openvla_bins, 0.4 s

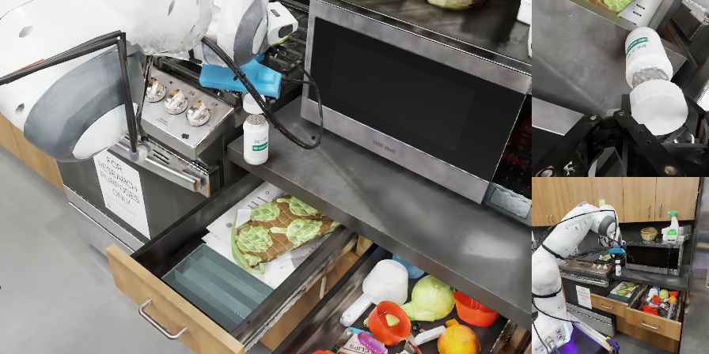R -20 -149 1078, 7 52 85, -96 -18 19, 51. Camera 746, 2 -75 -66

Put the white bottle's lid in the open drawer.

128 127 127 128 128 128 34
